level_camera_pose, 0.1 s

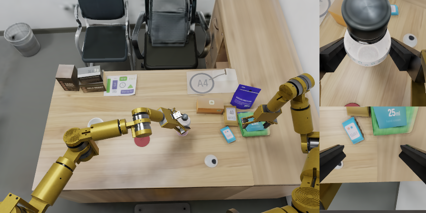R 455 1124 444, 1 100 2, 100 -1 0, 91. L 111 1136 478, 54 81 23, 39 0 -92, 66. Camera 1324, -1 89 45, 100 2 0
R614781361501600502600499500091 L528784370554581523539500408066

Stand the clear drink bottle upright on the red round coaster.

L522786370554581521537499407051
